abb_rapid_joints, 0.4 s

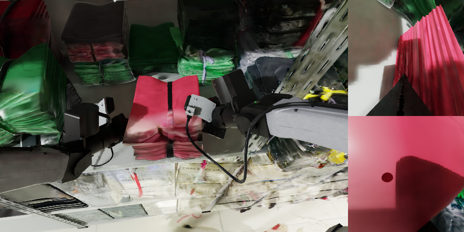R joints 25 98 58 -14 -4 -44, 382 -123 73, 52 30 -80, 83 -41 38, 0. L joints -22 104 42 29 16 -44, 398 92 61, 64 -58 -51, -7 -71 70, 0. Camera 53 7 574, 57 -7 -82, -11 -99 1
T_ROB_R: MoveAbsJ [25.0,97.5,57.7,-13.6,-3.5,-43.9], vmax, fine, tool0;
T_ROB_R: g_MoveTo 0.0;
T_ROB_L: MoveAbsJ [-22.1,103.8,42.2,29.4,16.2,-44.4], vmax, fine, tool0;
T_ROB_L: g_MoveTo 0.0;

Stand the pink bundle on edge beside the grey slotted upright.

T_ROB_R: MoveAbsJ [26.8,107.1,75.3,-18.8,-10.0,-51.3], vmax, fine, tool0;
T_ROB_L: MoveAbsJ [-22.9,105.5,44.2,36.0,16.5,-49.0], vmax, fine, tool0;
